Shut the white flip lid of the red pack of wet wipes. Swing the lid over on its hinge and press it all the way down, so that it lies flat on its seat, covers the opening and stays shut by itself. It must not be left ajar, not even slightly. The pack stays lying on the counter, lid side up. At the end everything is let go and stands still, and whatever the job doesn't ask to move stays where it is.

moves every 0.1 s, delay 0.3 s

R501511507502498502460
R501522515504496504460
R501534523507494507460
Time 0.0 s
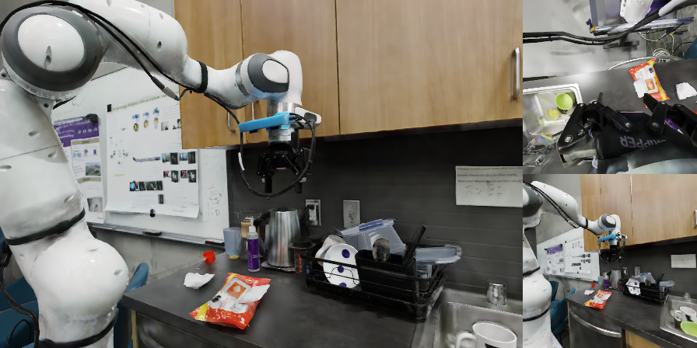C501 R512515428493599488425503566089e422452364

R502542528508493508460
R503545529509492508460
R503546530510492508460
R501545530510492508460
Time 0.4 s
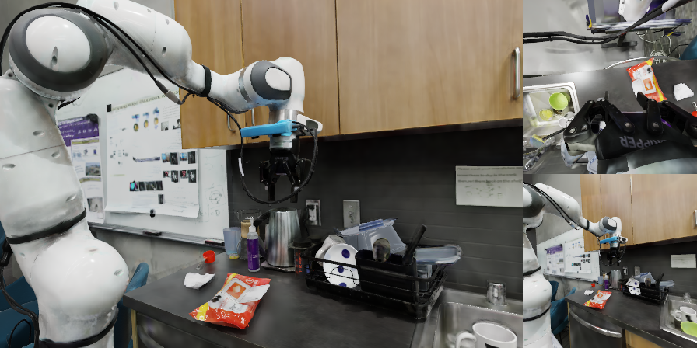C501 R512522432488599490423497563057e425452366

R500543529510492508462
R500543529510492508472
R499543528510491508482
R499544528510492508491
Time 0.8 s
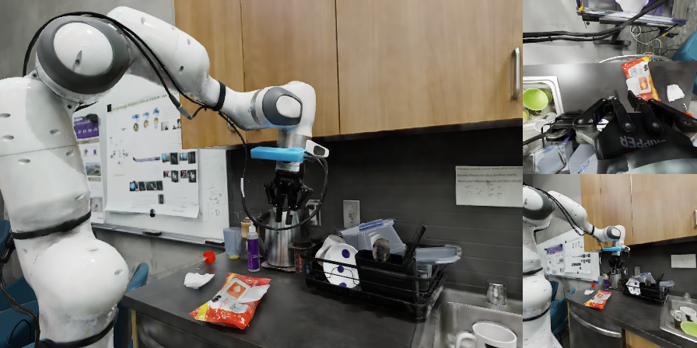C501 R512536440480598497419485557018e430452372

R499545527510492508500
R499545526510492507500
R499545525510492507500
R498545523510492507500
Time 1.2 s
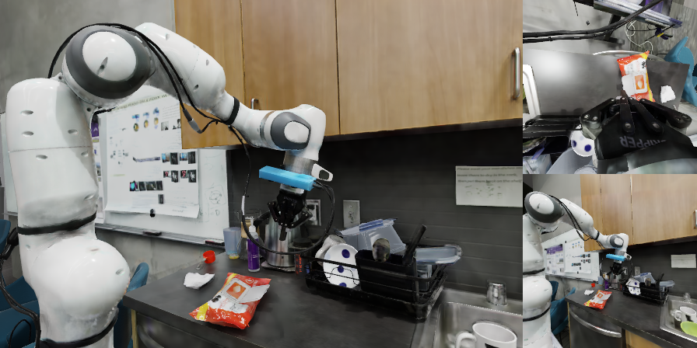C501 R511549447471596502417474549000e436453378

R497546522510492507500
R497543520510493507500
R498533515508495505500
R499527512507496504500
